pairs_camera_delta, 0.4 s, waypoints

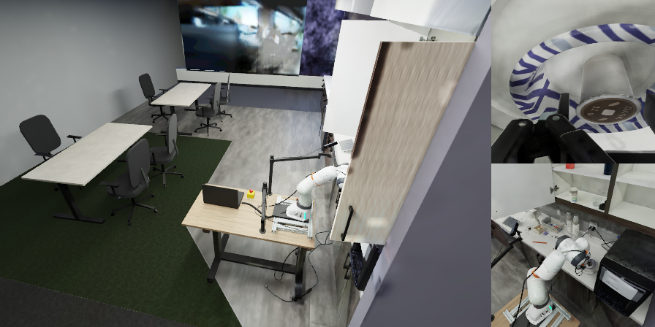R 1127 564 2084, 43 89 12, 66 -41 63, 64. Camera 1646, 0 -84 -54

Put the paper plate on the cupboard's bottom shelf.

position x=-40 y=-47 z=-17 rotation rx=-5.1 ry=-6.4 rz=-0.6 grip=-1
